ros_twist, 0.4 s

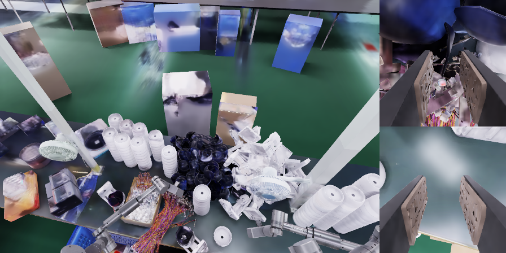R 240 -379 148, 25 3 -97, 11 -99 0, 29. L 498 68 108, 12 -42 -90, -55 -78 29, 23. Camera -66 -12 1433, 66 0 -75, -2 -100 -2

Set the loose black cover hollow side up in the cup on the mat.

right_twist: {linear: {x: 0.000, y: 0.000, z: 0.000}, angular: {x: 0.00, y: 0.00, z: 0.00}}
right_gripper: {position: 0.029}
left_twist: {linear: {x: 0.000, y: -0.007, z: -0.006}, angular: {x: 0.00, y: 0.00, z: 0.00}}
left_gripper: {position: 0.021}
